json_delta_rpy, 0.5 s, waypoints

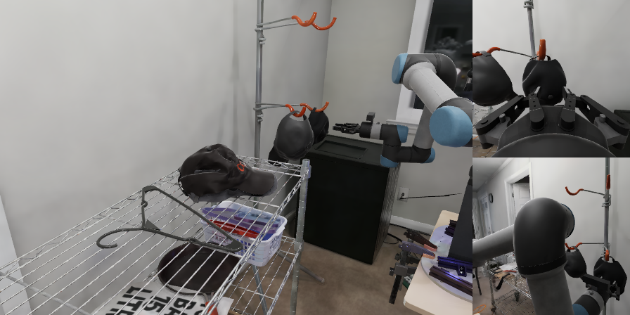R 631 -268 21, 98 19 -1, 19 -98 -2, 48. Camera 38 1210 406, 60 -72 -34, -77 -64 0

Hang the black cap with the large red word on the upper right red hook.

{"arm": {"position": {"x": 48.9, "y": -22.4, "z": 134.7}, "rotation": {"roll": 14.3, "pitch": 18.6, "yaw": -10.6}, "grip": 0.56}}
